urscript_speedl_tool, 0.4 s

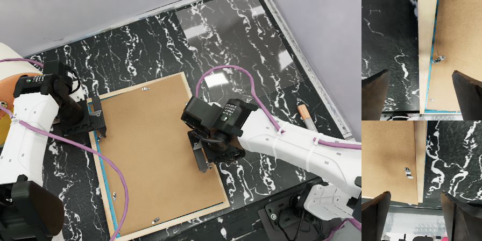R 92 686 89, -6 100 -8, 95 8 31, 69. L -273 717 170, 2 100 -4, 95 -1 31, 85. Camera 757, 0 96 29, 100 0 0

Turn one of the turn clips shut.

speedl(in_tool([0.000, 0.000, 0.000, 0.00, 0.00, 0.00]), a=5) # right
rq_move(49) # right
speedl(in_tool([0.002, 0.000, -0.001, -0.01, 0.00, 0.00]), a=5) # left
rq_move(4) # left
